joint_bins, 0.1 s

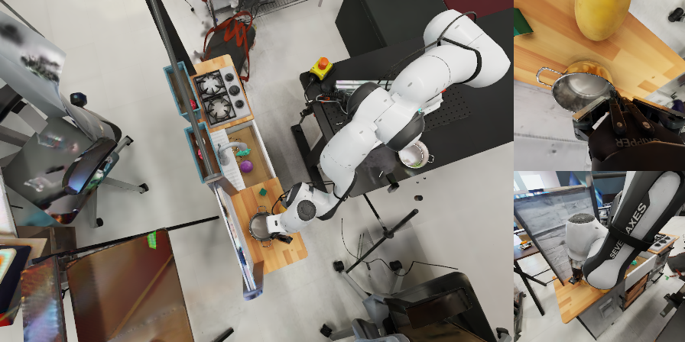R joints 20 78 8 -72 -30 172 17, 674 380 56, 34 20 -92, -53 85 -1, 8. Camera 733 306 1244, -6 -19 -98, -96 29 0

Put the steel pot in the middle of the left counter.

128 128 128 128 128 127 128 10
